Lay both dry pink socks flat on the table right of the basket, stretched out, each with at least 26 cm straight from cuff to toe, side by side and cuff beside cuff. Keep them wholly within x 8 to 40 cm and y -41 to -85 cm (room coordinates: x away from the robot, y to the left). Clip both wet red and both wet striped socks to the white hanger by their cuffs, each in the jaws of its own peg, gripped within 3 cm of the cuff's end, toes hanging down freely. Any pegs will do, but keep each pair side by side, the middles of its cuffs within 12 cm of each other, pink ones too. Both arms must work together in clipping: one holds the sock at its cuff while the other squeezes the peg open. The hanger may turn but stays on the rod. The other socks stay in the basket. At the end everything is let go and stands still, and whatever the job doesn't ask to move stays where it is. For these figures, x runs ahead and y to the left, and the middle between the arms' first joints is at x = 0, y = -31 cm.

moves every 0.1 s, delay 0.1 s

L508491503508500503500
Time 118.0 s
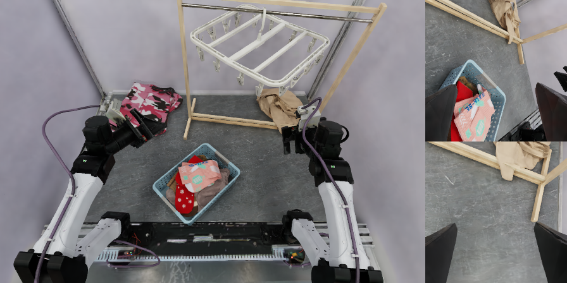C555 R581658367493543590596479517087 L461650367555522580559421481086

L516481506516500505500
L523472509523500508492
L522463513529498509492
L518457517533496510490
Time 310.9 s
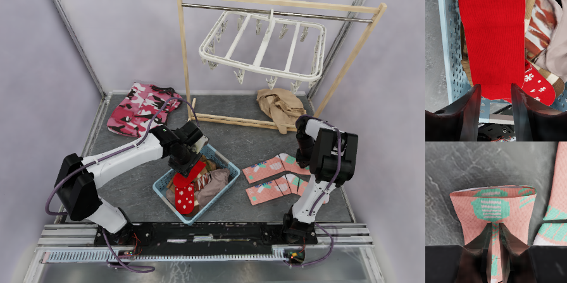C555 R610717368546587480463498407007 L481691346518596523580500440032

hold
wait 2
R500497500503500506500
R499494500505500513500
R499492500507500519500
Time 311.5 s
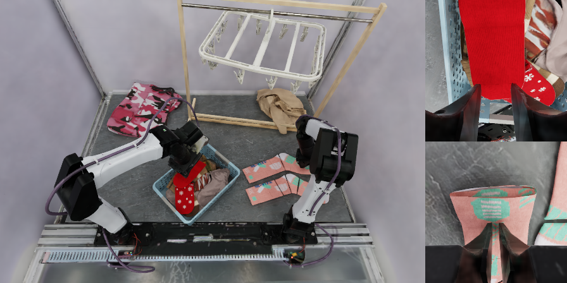C555 R611716368543588482463499407007 L481691346518596523580500440032

R498491500508499522500
R494492501508498524500
R491492502509497525500
R490491503509497526500
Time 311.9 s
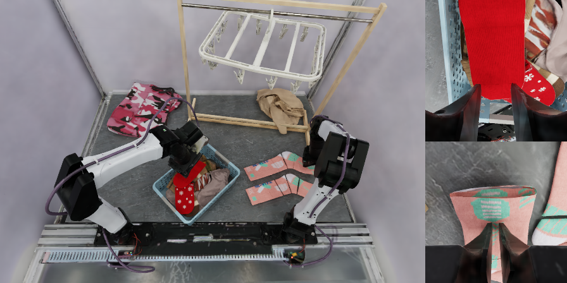C555 R612714367524596489461499408007 L481691346518596523580500440032

R490490504510497526500
R490488505510497526500
R488488503510497526500
R487488501509497527500
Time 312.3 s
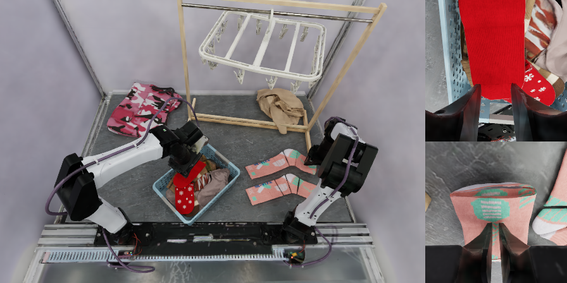C555 R612711369503600500461501408007 L481691346518596523580500440032

R486489500508497527500
R486490499508497528500
R485492499507497529500
R485497498504497523500
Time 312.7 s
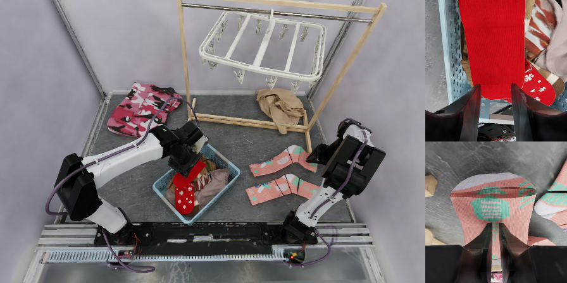C555 R612707369483598511461503408007 L481691346518596523580500440032

R485499498502497517500
R486502498498497504500
R489505498494498494500
R491509498491499487500
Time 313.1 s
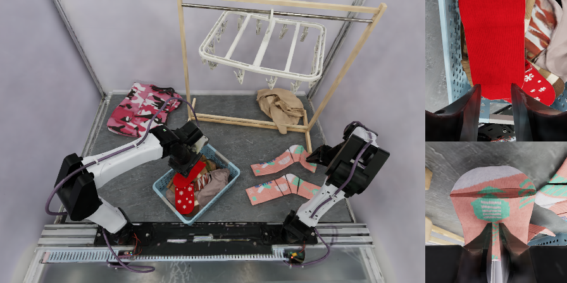C555 R611707369476596512462502407007 L481691346518596523580500440032

R493510497490500481500
R497511496490502478500
R500512494489503476500
R502514494489504475500
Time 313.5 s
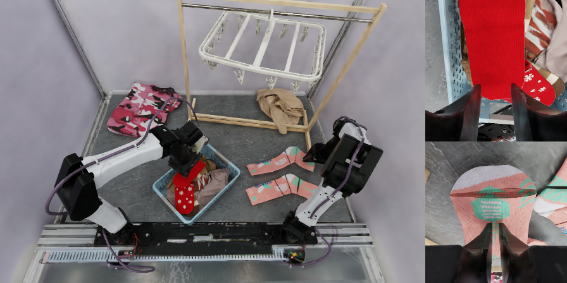C555 R609708370494600504466502406007 L481691346518596523580500440032

R503515493489504474500
R504515492489504474500
R506513492490505473500
R507512493490505472500
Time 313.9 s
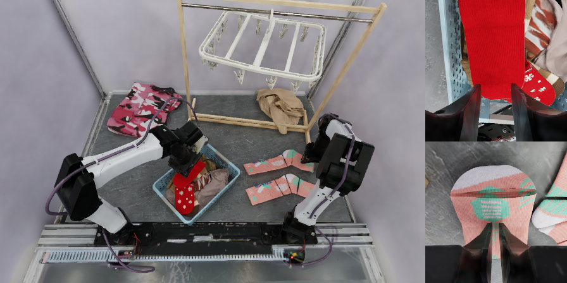C555 R609711370517598495467500406007 L481691346518596523580500440032

R507514492489504472500
R507515491489504472500
R508518489487504472500
R508519487486505472500
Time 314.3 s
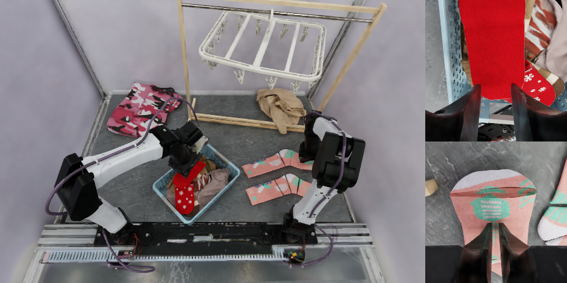C555 R609712372540591489466503406007 L481691346518596523580500440032

R508517485486504471500
R508511485488504478500
R508505487492503484500
R509501488494502490500
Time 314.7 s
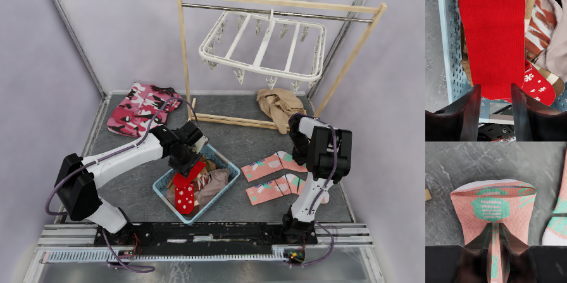C555 R609716371555581481465502407007 L481691346518596523580500440032

R508501489494502493500
R505503489494501495500
R504503489494501495500
R503503491494500496500
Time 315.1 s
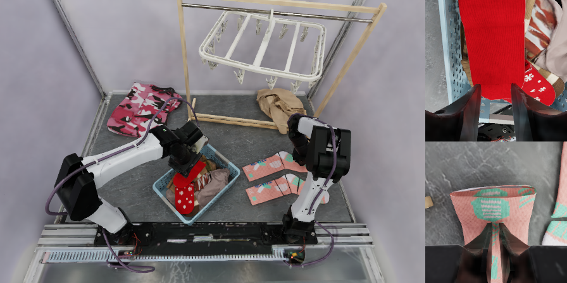C555 R610716370558579479463502407007 L481691346518596523580500440032

R502503492495499497500
R501502494496499499500
R500501495497499500500
R499501496
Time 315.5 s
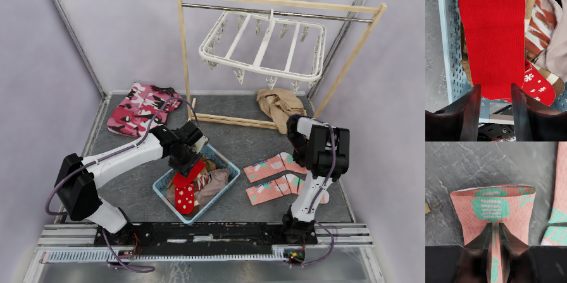C555 R611716368560576476463500407007 L481691346518596523580500440032

R498501498
R498501499
R498501500
R498501501
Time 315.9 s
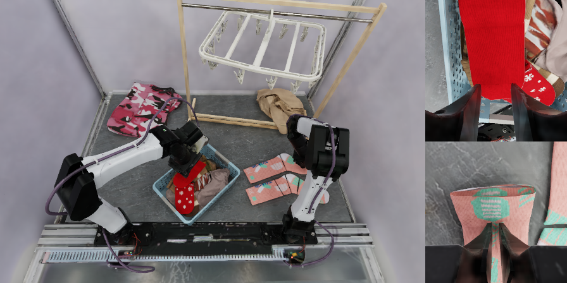C555 R611716368560576475463499407007 L481691346518596523580500440032

R498501501
R498501501
R499501500
R498501501
R499501501
R499501501
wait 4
R502504499500500499500
R506506498499500497500
R503508499499500497500
R500508500499500497500
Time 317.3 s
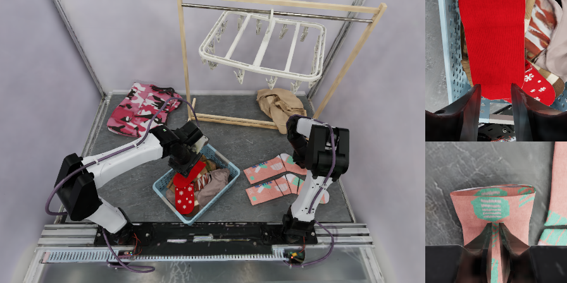C555 R611717368560576476464499407007 L481691346518596523580500440032

R497509501
R494511502499501498500
R491512503500501502500
R487512504502502506500
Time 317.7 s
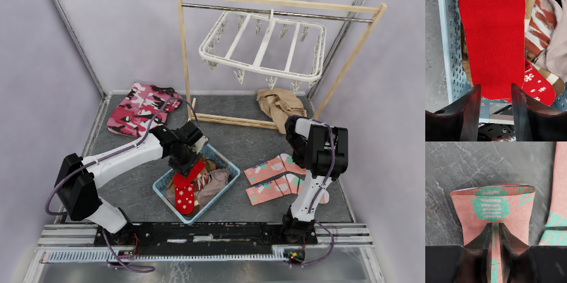C555 R611717368563574476465500406007 L481691346518596523580500440032

R484512505503502511500
R480512507504502513500
R477512508505502516500
R473513509506502519500
R470513510508503523500
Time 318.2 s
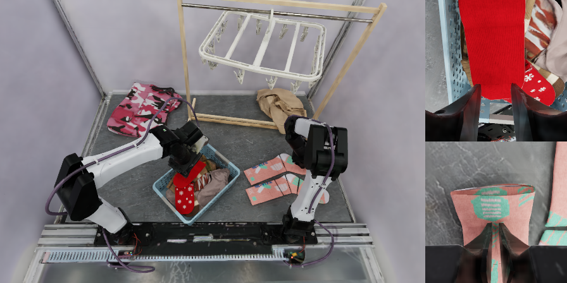C555 R611717368562575477466499406007 L481691346518596523580500440032

R469513511509503525500
R471513511509503525500
R471513512509503527500
R471513512510502528500
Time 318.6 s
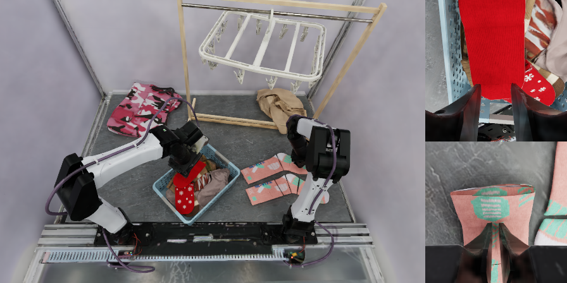C555 R608717369553582479465499406007 L481691346518596523580500440032

R471513512510502528500
R473513511508502524500
R474512511507501520500
R476512510505501516500
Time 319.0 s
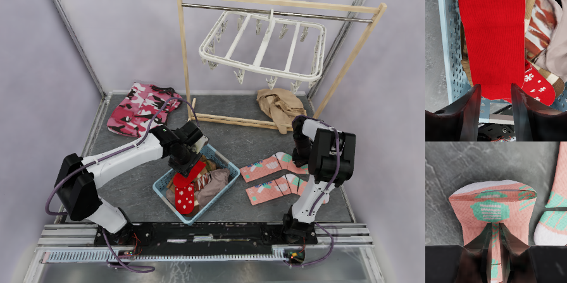C555 R606717369543588483464499407007 L481691346518596523580500440032

R477512510505501515500
R477512509504502514500
R478512509504502514500
R478512509504502514500
R478512509504502514500
R479509509505502517500
R479506509507502520500
R480504508508502523500
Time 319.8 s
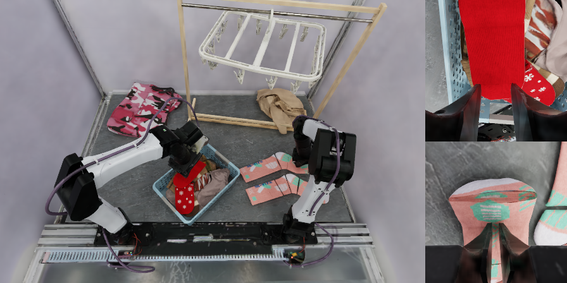C555 R606717369540590484464499407007 L481691346518596523580500440032

R482502508508501524500
R487501507508501523500
R494501505508501522500
R498500504509500520500
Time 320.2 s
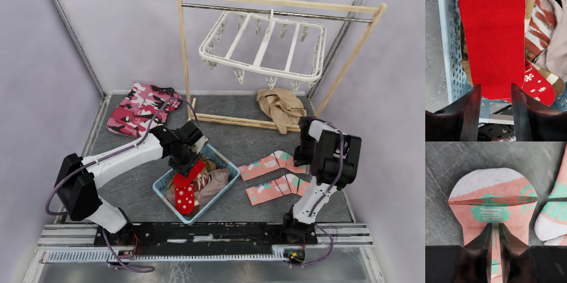C555 R604718370523597489463498407007 L481691346518596523580500440032

R500500503508500518500
R501500503508500516500
R503499502507500514500
R506499501506500513500
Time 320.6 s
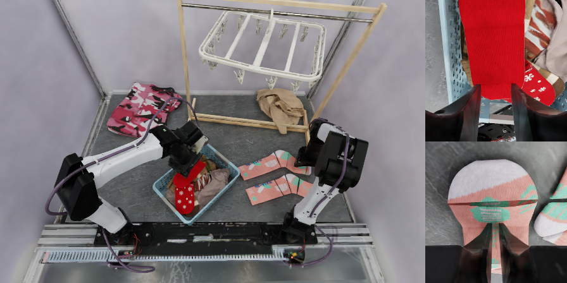C555 R604718370508600495463498407007 L481691346518596523580500440032

R507499501506500512500
R506498502505500508500
R504499503504500505500
R502499504503500503500
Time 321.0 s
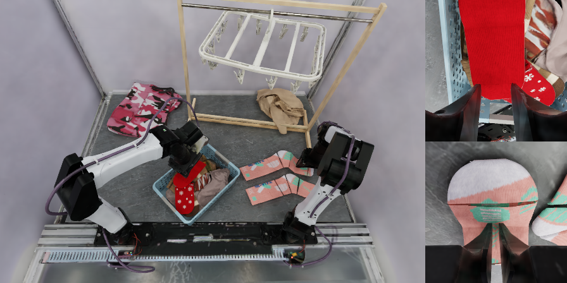C555 R605718369499600498463498407007 L481691346518596523580500440032

R502499504
R503499504
R503499504
R503500504
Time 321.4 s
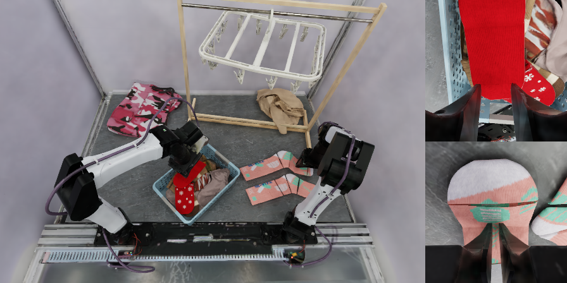C555 R605718369498600499465499406007 L481691346518596523580500440032

R504500503
R503500503
R502500502
R501500502
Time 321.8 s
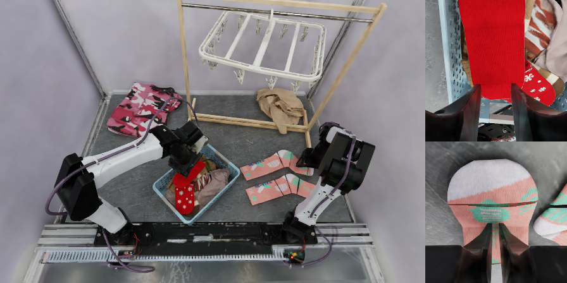C555 R605718370497600500464499407007 L481691346518596523580500440032

hold
hold
hold
R501498501
R501498501
R501498501
R501498501
R501498501
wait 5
